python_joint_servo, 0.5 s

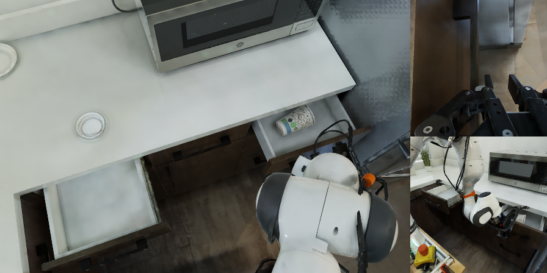R joints -19 41 -23 -137 -13 204 -110, 421 -390 -126, 28 -40 -87, -96 -7 -27, 27. Camera 213 95 982, 37 -10 -92, -26 -96 0
arm.servo_j([-0.326, 0.718, -0.406, -2.390, -0.232, 3.563, -1.927])
arm.gripper.move(0.027)

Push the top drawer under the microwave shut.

arm.servo_j([-0.377, 0.775, -0.273, -2.171, -0.211, 3.461, -1.876])
arm.gripper.move(0.028)
